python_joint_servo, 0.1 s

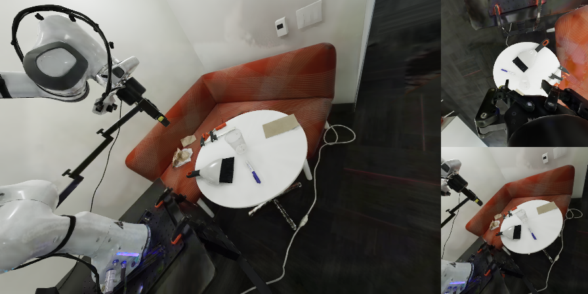R joints -4 -20 10 -145 -8 127 18, 427 10 374, 5 -18 -98, 15 97 -17, 88. Camera 367 -524 574, 22 73 -64, 63 -61 -48
arm.servo_j([-0.073, -0.357, 0.175, -2.537, -0.148, 2.217, 0.307])
arm.gripper.move(0.088)

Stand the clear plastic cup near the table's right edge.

arm.servo_j([-0.071, -0.336, 0.172, -2.536, -0.154, 2.242, 0.282])
arm.gripper.move(0.048)
